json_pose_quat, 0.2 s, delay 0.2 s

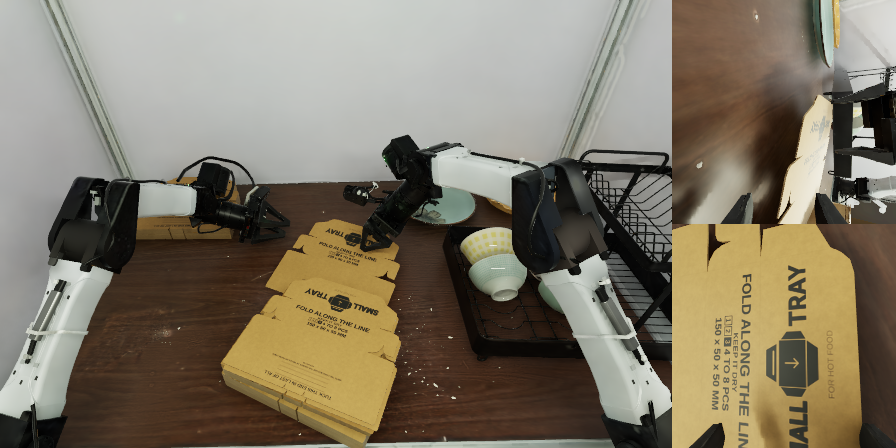R 470 -83 59, 13 49 -86, 90 -42 -10, 80. L 519 120 45, 5 -93 -37, -15 -37 91, 40. Camera -191 -15 654, 76 1 -65, 0 -100 -2
{"right": {"position": [0.470, -0.083, 0.059], "rotation": [0.181, -0.822, -0.505, -0.192], "gripper": 0.080}, "left": {"position": [0.519, 0.120, 0.045], "rotation": [0.557, 0.826, -0.050, 0.063], "gripper": 0.040}}

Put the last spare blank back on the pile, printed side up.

{"right": {"position": [0.472, -0.076, 0.056], "rotation": [0.185, -0.813, -0.512, -0.205]}, "left": {"position": [0.519, 0.120, 0.044]}}
